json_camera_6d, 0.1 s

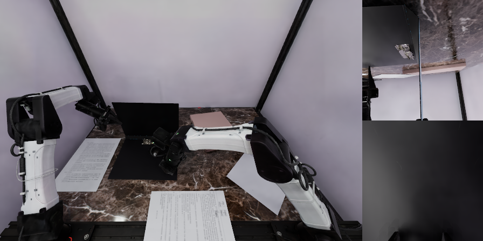R -58 219 617, -24 65 72, 47 -57 68, 38. L -321 12 699, 80 45 40, 2 -68 73, 1. Camera 582, -1 -76 -64
{"right": {"position": [-0.058, 0.219, 0.617], "rotation": [-0.848, -0.503, 0.168, 0.471, -0.567, 0.676], "gripper": 0.038}, "left": {"position": [-0.321, 0.012, 0.699], "rotation": [-0.602, 0.579, 0.549, 0.015, -0.679, 0.734], "gripper": 0.001}}

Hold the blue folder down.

{"right": {"position": [-0.062, 0.224, 0.622], "rotation": [-0.850, -0.504, 0.153, 0.463, -0.576, 0.674], "gripper": 0.038}, "left": {"position": [-0.323, 0.018, 0.696], "rotation": [-0.606, 0.595, 0.528, 0.015, -0.655, 0.755], "gripper": 0.000}}
